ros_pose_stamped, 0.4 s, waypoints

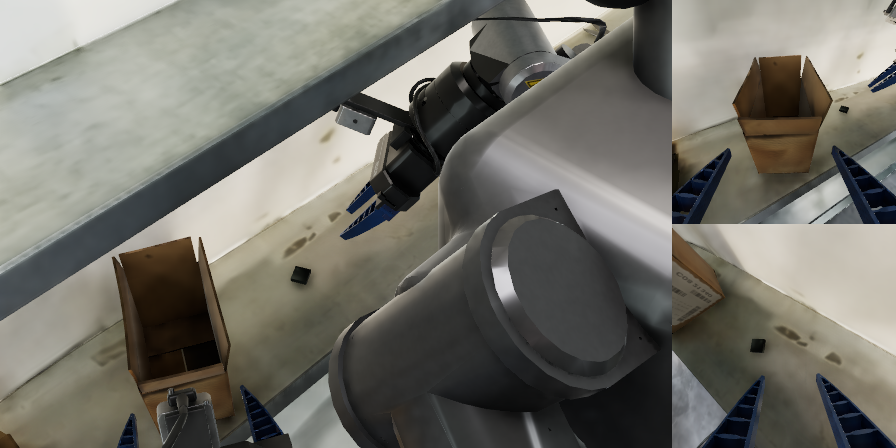R 322 -17 51, 33 54 -78, 61 -75 -26, 51. L 221 287 101, 87 -42 -27, -44 -90 0, 100. Camera -123 416 788, 47 -43 -77, -67 -74 0
right_pose: {position: {x: 0.3215, y: -0.0174, z: 0.0514}, orientation: {x: -0.902, y: -0.277, z: -0.249, w: 0.221}}
right_gripper: {position: 0.0507}
left_pose: {position: {x: 0.2210, y: 0.2875, z: 0.1006}, orientation: {x: 0.777, y: -0.180, z: 0.588, w: 0.136}}
left_gripper: {position: 0.1003}

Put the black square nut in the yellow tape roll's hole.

right_pose: {position: {x: 0.3198, y: 0.0591, z: 0.0336}, orientation: {x: -0.894, y: -0.327, z: -0.289, w: 0.105}}
right_gripper: {position: 0.0499}
left_pose: {position: {x: 0.2210, y: 0.2873, z: 0.1005}, orientation: {x: 0.777, y: -0.180, z: 0.588, w: 0.136}}
left_gripper: {position: 0.1006}
